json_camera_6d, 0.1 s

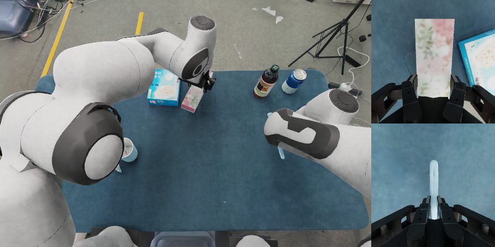R 355 58 786, -3 34 94, -99 13 -8, 11. L 51 -152 869, 1 38 92, -90 -39 17, 54. Camera 866, -1 -38 -93
{"right": {"position": [0.355, 0.058, 0.786], "rotation": [0.153, 0.930, -0.335, -0.988, 0.133, -0.083], "gripper": 0.011}, "left": {"position": [0.051, -0.152, 0.869], "rotation": [-0.427, 0.838, -0.340, -0.904, -0.391, 0.172], "gripper": 0.054}}

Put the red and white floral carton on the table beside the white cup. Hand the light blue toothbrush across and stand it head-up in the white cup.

{"right": {"position": [0.309, 0.047, 0.748], "rotation": [0.288, 0.931, -0.225, -0.947, 0.242, -0.211], "gripper": 0.000}, "left": {"position": [-0.009, -0.143, 0.861], "rotation": [-0.331, 0.874, -0.355, -0.944, -0.302, 0.136], "gripper": 0.054}}
